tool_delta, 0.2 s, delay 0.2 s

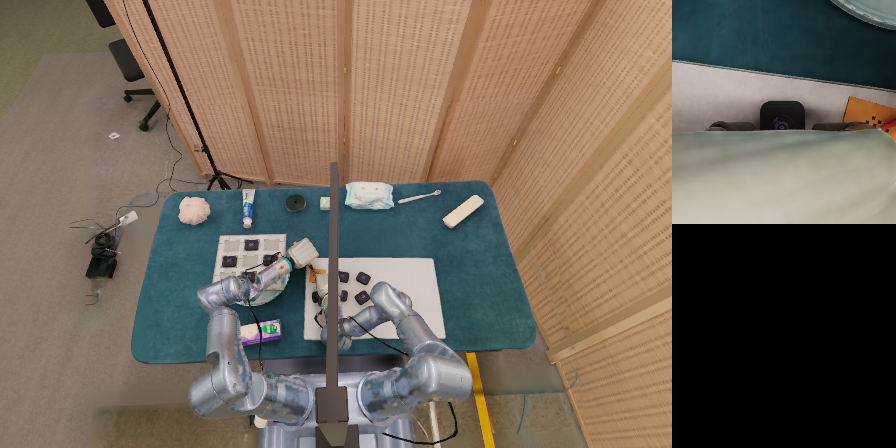R -72 1272 500, -46 88 -7, -15 0 99, 52, tips -21 90 125, -35 130 145, -32 80 87, -47 77 77, -62 78 66. L -124 1246 628, 1 98 18, 82 -11 56, 12, tips -2 96 111, 17 113 139, 24 77 98, 36 78 78, 52 78 69. Camera 1287, -1 85 53, 100 1 0

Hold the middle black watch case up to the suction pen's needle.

R500499501500501499471t501503496i500494499 L500500500500500500488t500500501i500500500
